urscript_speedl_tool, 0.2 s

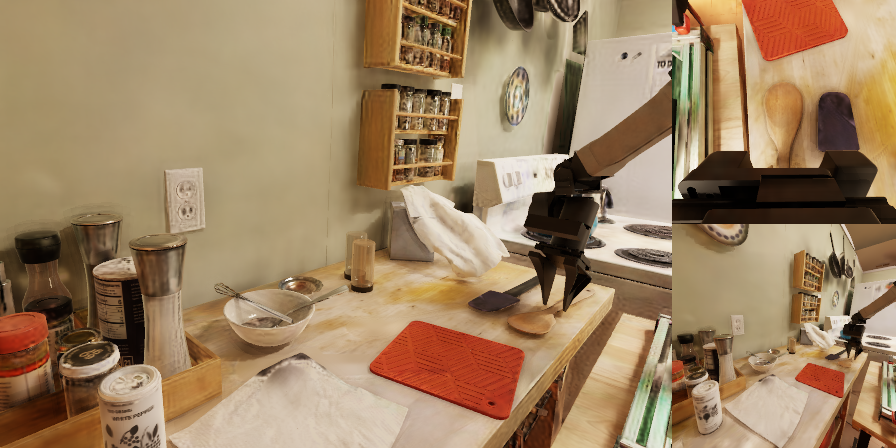R 435 316 722, -37 87 -32, -63 2 78, 34. Camera 336, 1 23 97, 100 -3 0

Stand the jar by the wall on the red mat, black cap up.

speedl(in_tool([0.046, -0.003, -0.061, 0.02, -0.04, 0.01]), a=5)
rq_move(141)
